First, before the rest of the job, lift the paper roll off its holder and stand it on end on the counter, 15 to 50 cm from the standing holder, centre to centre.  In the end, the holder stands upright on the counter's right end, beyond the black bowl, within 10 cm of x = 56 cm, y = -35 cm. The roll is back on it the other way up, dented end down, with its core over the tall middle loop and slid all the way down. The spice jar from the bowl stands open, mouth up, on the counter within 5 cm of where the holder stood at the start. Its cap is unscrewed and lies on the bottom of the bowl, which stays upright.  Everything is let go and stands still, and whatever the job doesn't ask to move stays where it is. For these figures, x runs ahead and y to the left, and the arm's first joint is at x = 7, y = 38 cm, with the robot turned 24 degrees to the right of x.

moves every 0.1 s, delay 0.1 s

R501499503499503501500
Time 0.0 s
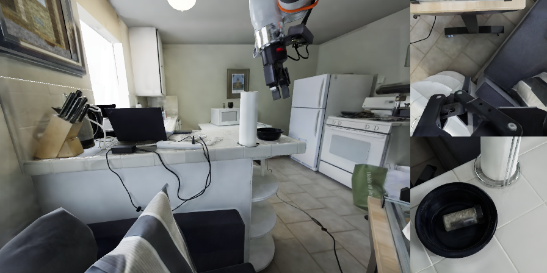C513 R567501386520597485431503427087e658433339

R502499506498506501500
R505497512496511502500
R506495515494515503500
R507494518493517504500
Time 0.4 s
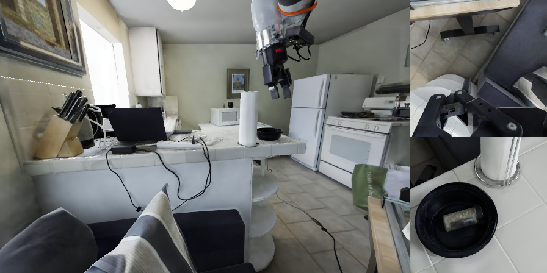C513 R568500390516597480423499436087e658432340

R507494519493518504500
R506494518493518503500
R505494517493518503500
R506494518493518504500
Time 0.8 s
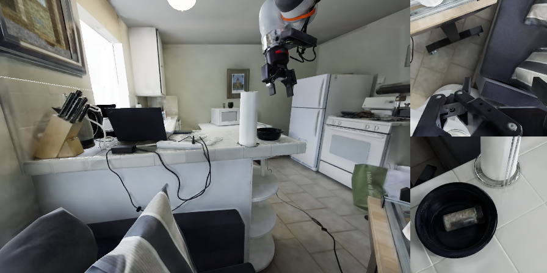C513 R571498398503595468409490459087e659432342

R506494518493518504500
R507494519493519504500
R506495518493518504500
R506495518493518504500
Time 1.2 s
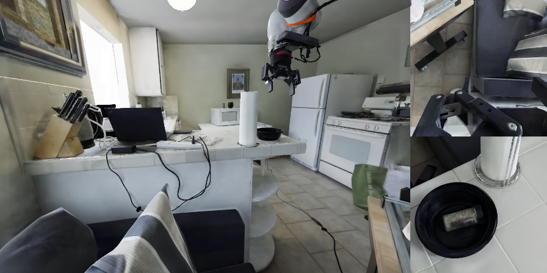C513 R574495406489591460403482487087e660433343

R506495519493518504500
R506494519493518504500
R506495519494518504500
R506495519494519503500
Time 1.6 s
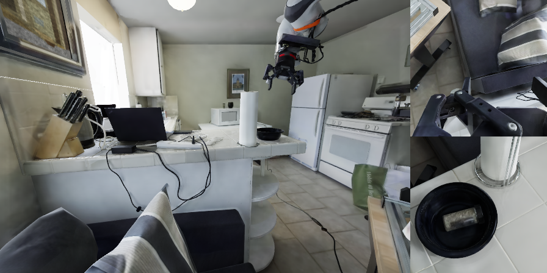C513 R577493413474586456403477512087e661433344

R506495519493519504500
R506494518493518504500
R507494519494518504500
R506494518494518504500
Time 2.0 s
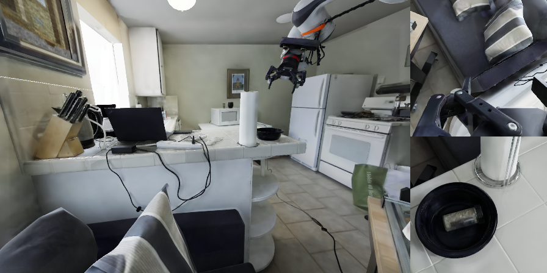C513 R580491422456580458413475543087e663433345

R506493518494519504500
R507494518493518504500
R506494519494518504500
R506495519494518504500
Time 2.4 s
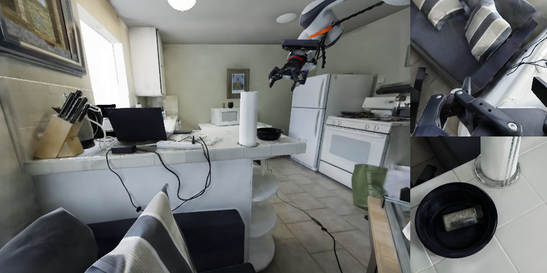C513 R583489431442573465429476567087e665433343

R507495519494519504500
R507494518493519504500
R507494519493518504500
R507494519494518504500
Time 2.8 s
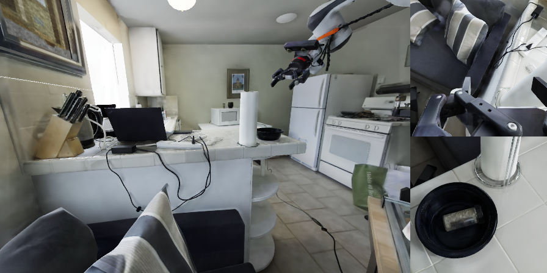C513 R586487439430567476452481586086e666433341

R506494519494518504500
R507494518494519504500
R507494519494519504500
R507495519494518503500
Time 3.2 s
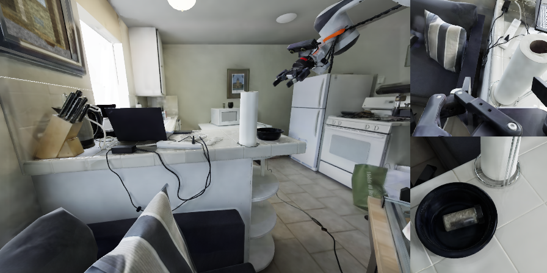C513 R588485447423562488474487596086e668433339

R505495515494515503500
R503496511496511502500
R503497509498509502500
R503497508498508502500
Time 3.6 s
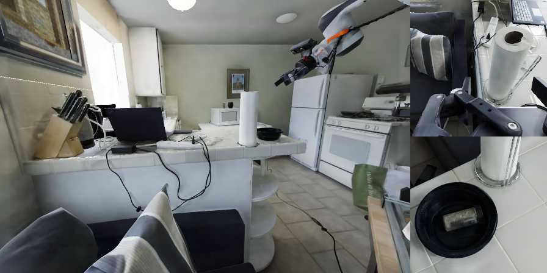C513 R591483454419558502498494600086e669433337

R503497507498507502500
R502498506497506501500
R502498505498506501500
R502498505498506501500
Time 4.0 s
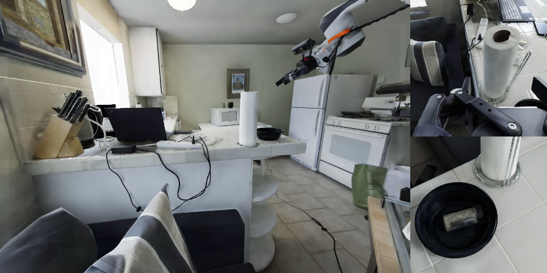C513 R592482457418557507508498600086e669433335

R503498505498506502500
R501498504499504501500
R500499501
hold
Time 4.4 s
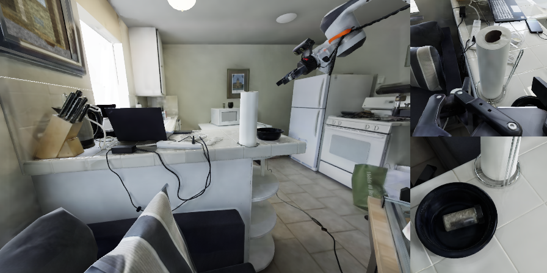C513 R593482459418556512514500599086e669433335

hold
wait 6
R498503500501501502500
R496507500502503504500
R491516499504505509500
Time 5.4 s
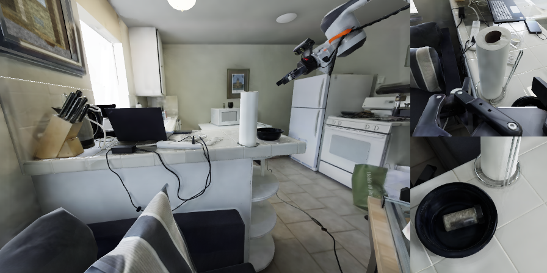C513 R593482459417555513516500599086e669433334

R487522498506507512500
R485527498507508514500
R484528499507509514500
R484526499507509515500
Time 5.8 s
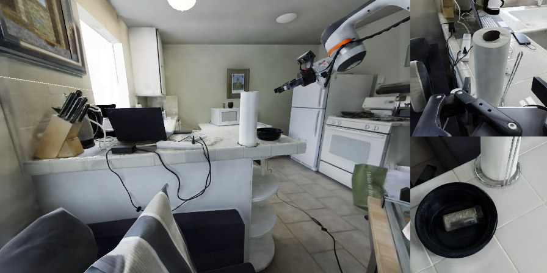C513 R588491459412539526526495596086e671434331

R484527499508509515500
R485526500507508514500
R487523502506507512500
R490516502505505509500
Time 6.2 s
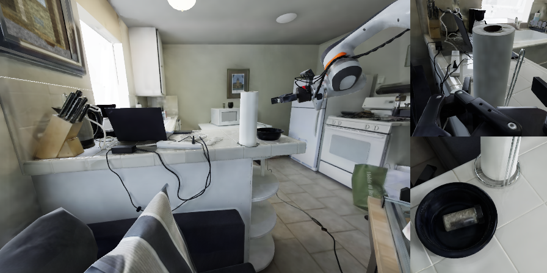C513 R582502458410518539539493592086e671433334

R492511502504505508500
R493510500504504507500
R493510500503503505500
R495509501502503504500
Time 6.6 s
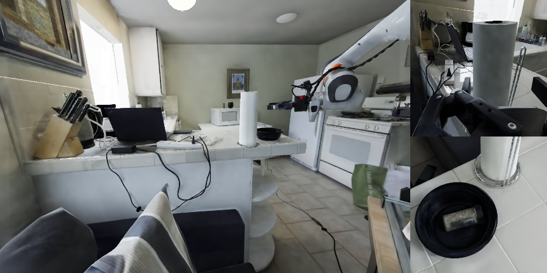C513 R579508457411507546545493589086e668433339

R496505502502502504500
R496504501502502503500
R497505501502501503500
R496504501502502503500
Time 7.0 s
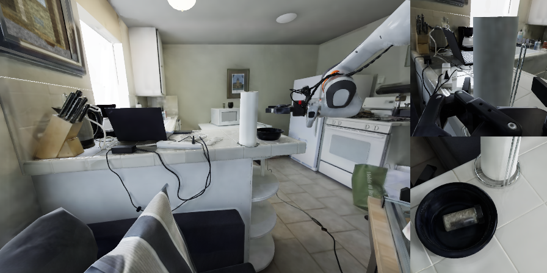C513 R578510458412502548548493587086e666433342

R496506500502502503500
R497505501
R498501501
R499499502
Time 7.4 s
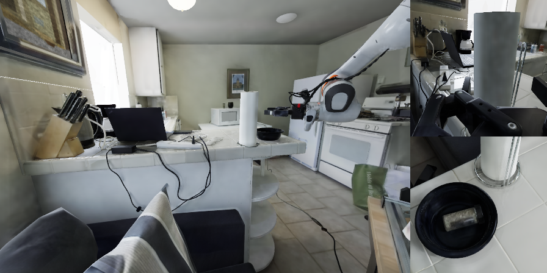C513 R577512457414498550550493586086e665433344

R499499502
R500499501
hold
hold
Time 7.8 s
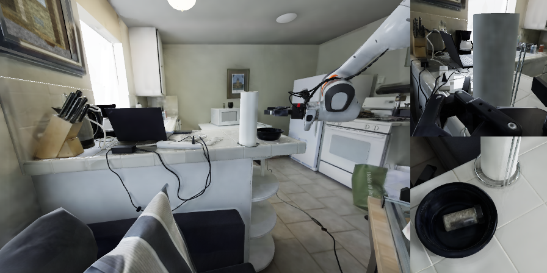C513 R577512458414498550550492586086e665433344

hold
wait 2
R493503504
R488506507
R480509512
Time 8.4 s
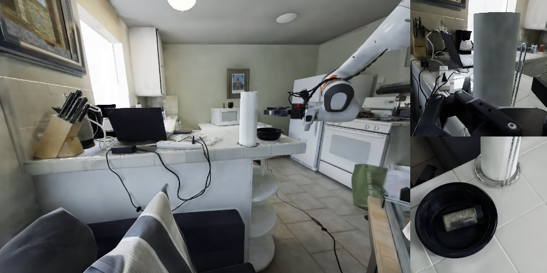C513 R575512458413498550550492586086e664433346

R478508512
R480505511
R489502507
R493500506
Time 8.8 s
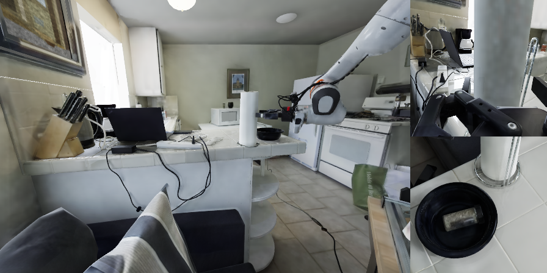C513 R567515463413498550550492586086e658433353

R492500505
R489501506
R491502505
R494500505
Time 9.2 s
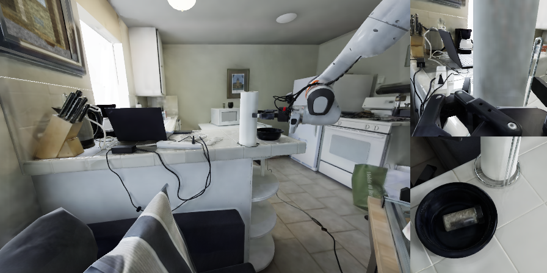C513 R564516465413498550550492586086e656434355

R496499503
R494500503
R494500503
R494500503
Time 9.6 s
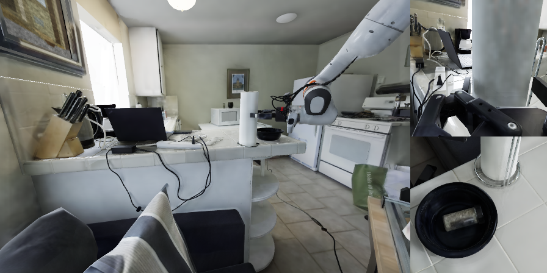C513 R562516466413498550550492586086e654434357

R497500502
hold
hold
hold
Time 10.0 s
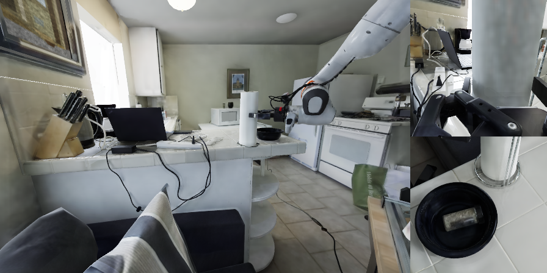C513 R561516467413498550550492586086e653435358

R500499500500500500460
R500499500500500500460
R500499500500500500460
R500499499500500500460
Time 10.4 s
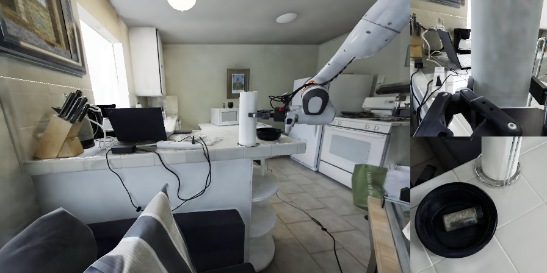C513 R561516467413498550550492586077e653434357

R500494499499500500460
R500490500498500501460
R500478500497500501490
R500472500496500501490
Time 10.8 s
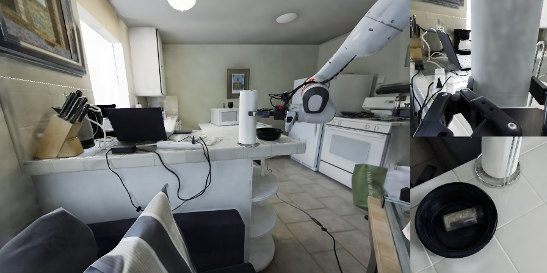C513 R561514467414498550550494586077e654434356

R500462499496499501490
R500458499496499501490
R500453500
R500449499
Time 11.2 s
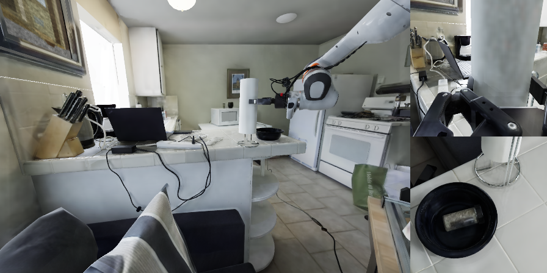C513 R561497467414499550550500586077e660433348

R500446499
R500448499
R499448500
R499448500
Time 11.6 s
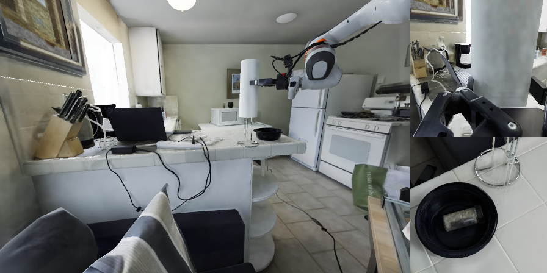C513 R561478467414499550550500586077e665433341

R500447500
R500447500
R500451500
R500453501
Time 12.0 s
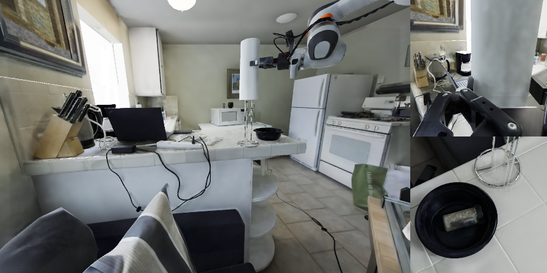C513 R561453467414499550550500586077e669433336

R500467501
R500478500
R500493500
R500497500
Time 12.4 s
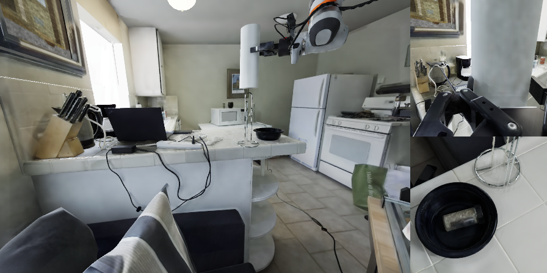C513 R561441467413500550550500587077e669433335

hold
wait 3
R499500509
R498500517
R494501530
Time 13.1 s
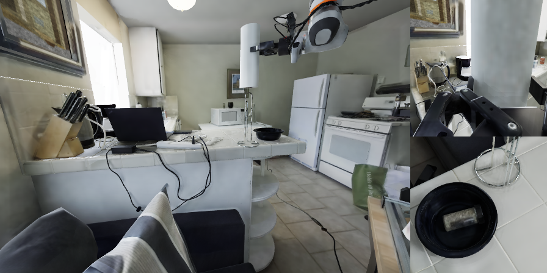C513 R561441468414500550550500586077e668433337

R493502535
R493501537
R494506534
R494511533500498500490
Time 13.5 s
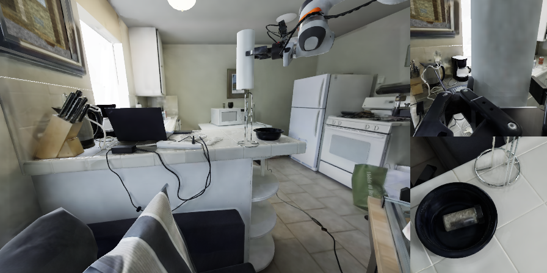C513 R558442482413500550550500587077e661433346

R494514534
R497507523
R497510519500498500490
R496515520500496501490
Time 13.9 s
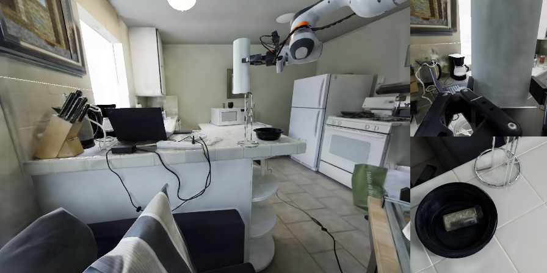C513 R556447493412501548548500588077e654434356

R496523531500496500490
R496517525
R495511520501498501490
R496512521501497501490
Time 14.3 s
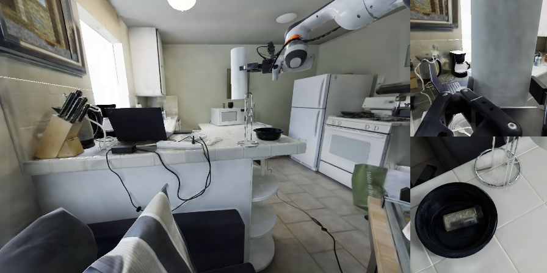C513 R555454502410501545545500590077e649437365

R497523532500496501490
R497517525
R496512520500498501490
R496513521501498501490
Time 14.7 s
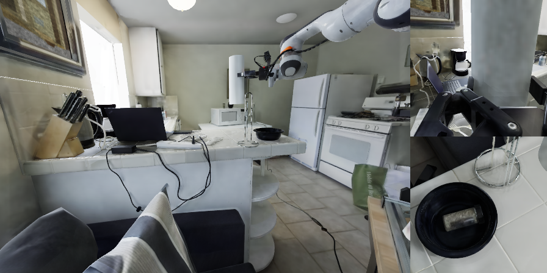C513 R553462512409501541541500591077e644442375

R496523530500497501490
R497517523
R498516515500499501490
R498520510500499500490
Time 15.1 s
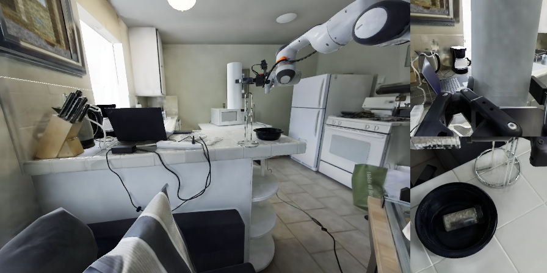C513 R552470520407500538538500593077e640448384

R499533515
R499535512
R500531505
R500532499501499501490
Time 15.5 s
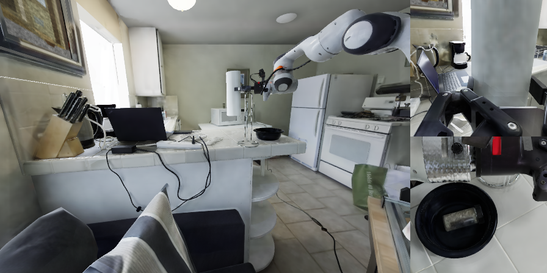C513 R551483524407501537537500593076e638452389

R501523500
R503524502
R502526502
R500536500
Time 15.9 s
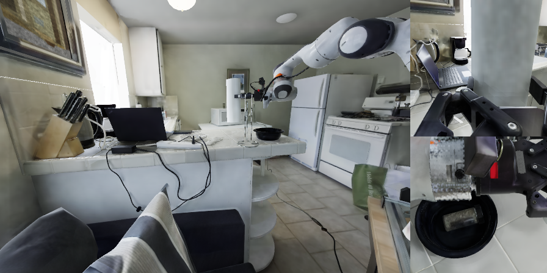C513 R551494524407501536536500593076e637455392

R500525501
R502519501
R502517501
R501523501
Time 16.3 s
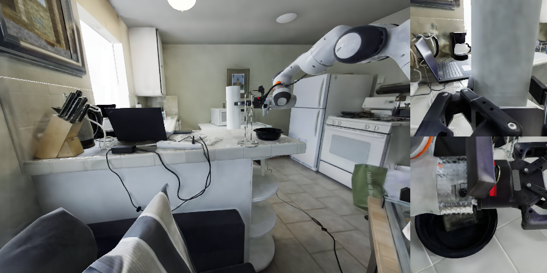C513 R551504524407501536536500593076e636457394

R501520502
R501511502
R501507501
R501507501
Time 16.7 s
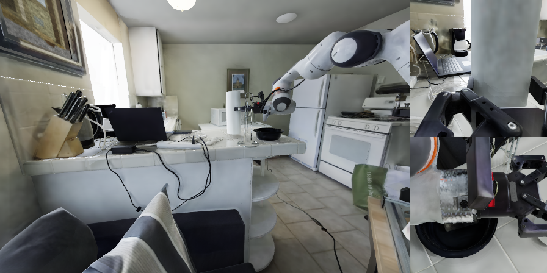C513 R551512524407501536536500593076e635460396

R501508501
R502507501
R501506501
R501506501
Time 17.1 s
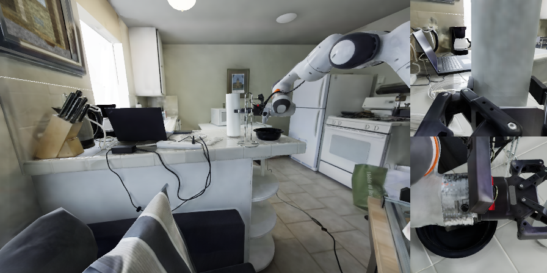C513 R551516524407501536536500593076e635461397

R501505501
R502503501
R502502501
R501502501
